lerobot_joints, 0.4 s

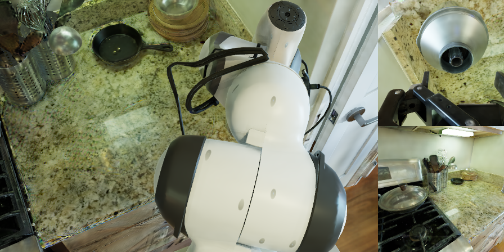R joints -14 -11 -24 -143 4 148 -28, 419 -306 212, 26 -7 -96, 24 97 0, 85. Camera -159 107 1149, 48 -20 -86, -38 -92 0
{"j1.pos": -14.3, "j2.pos": -10.6, "j3.pos": -23.7, "j4.pos": -142.5, "j5.pos": 4.1, "j6.pos": 147.7, "j7.pos": -27.6, "grip.pos": 97}

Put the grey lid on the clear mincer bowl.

{"j1.pos": -16.1, "j2.pos": -16.2, "j3.pos": -22.7, "j4.pos": -142.2, "j5.pos": -0.4, "j6.pos": 142.0, "j7.pos": -23.9, "grip.pos": 100}
